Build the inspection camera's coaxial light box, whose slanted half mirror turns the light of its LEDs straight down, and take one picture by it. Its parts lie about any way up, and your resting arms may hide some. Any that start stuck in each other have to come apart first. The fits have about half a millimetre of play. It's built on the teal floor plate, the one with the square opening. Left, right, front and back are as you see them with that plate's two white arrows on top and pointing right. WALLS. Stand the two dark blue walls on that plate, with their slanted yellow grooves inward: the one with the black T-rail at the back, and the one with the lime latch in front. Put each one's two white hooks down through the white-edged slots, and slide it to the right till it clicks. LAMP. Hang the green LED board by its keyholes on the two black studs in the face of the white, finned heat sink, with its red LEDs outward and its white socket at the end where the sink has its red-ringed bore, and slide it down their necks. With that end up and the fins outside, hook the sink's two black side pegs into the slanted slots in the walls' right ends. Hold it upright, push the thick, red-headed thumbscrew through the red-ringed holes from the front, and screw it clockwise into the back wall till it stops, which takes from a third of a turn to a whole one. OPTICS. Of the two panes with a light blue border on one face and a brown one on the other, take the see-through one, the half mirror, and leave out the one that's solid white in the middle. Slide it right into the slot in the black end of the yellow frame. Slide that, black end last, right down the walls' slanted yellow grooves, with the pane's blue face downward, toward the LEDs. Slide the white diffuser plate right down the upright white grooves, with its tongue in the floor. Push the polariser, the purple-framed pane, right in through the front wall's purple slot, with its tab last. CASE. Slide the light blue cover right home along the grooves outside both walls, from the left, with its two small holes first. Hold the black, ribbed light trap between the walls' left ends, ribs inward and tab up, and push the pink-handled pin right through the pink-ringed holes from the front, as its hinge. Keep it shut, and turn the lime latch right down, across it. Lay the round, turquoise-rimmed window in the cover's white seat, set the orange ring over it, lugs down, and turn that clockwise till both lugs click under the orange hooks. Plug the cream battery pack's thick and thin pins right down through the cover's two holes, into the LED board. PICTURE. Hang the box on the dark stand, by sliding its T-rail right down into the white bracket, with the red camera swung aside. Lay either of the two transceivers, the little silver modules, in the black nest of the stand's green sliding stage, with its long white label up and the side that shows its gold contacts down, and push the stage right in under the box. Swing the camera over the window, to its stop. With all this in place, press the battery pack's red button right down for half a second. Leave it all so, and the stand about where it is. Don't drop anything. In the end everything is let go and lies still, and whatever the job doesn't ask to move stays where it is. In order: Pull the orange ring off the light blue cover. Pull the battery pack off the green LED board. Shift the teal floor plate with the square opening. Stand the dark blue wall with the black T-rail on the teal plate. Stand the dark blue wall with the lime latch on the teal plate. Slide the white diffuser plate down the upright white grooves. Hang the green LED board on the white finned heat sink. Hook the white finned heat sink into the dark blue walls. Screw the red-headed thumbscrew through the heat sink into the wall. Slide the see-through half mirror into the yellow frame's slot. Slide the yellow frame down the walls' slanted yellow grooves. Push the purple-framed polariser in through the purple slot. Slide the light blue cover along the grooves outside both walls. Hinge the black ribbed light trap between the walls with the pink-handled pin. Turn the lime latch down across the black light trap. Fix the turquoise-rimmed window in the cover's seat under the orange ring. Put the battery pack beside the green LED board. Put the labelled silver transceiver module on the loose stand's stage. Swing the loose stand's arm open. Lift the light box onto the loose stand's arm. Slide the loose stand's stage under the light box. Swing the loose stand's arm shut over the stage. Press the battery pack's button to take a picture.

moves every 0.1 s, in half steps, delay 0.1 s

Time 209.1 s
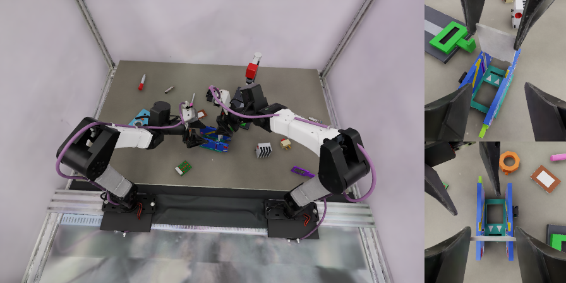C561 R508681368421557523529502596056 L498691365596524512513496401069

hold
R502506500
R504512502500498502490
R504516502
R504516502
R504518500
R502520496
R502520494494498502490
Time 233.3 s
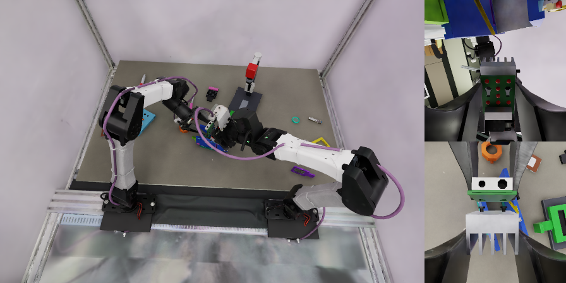C561 R508682359437557553555485582050 L501686364574555460556484582043

L498504500
L498504500
L502500496500498500490
L506496494498498498490
L506496494
L506500496
L506504496
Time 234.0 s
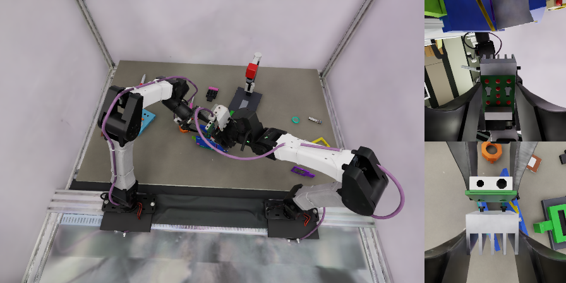C561 R508682359437557553555485582050 L501684364574555461556483581043

L504506498
L504506498
L504504500
L504504498
hold
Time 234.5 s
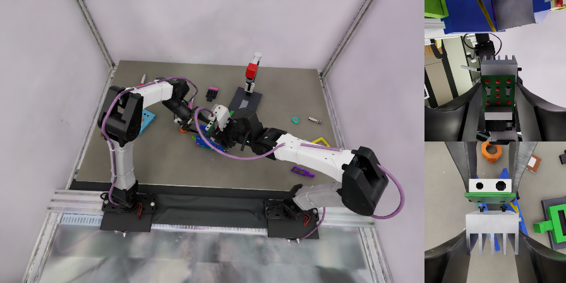C561 R508682359437557553555485582050 L501685363574555461555484582043

hold
hold
hold
hold
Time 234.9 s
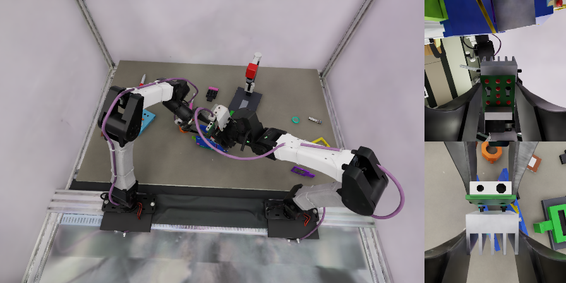C561 R508682359437557553555485582050 L501685363574554461555484582043

hold
hold
L502500500
L504500500498500498490
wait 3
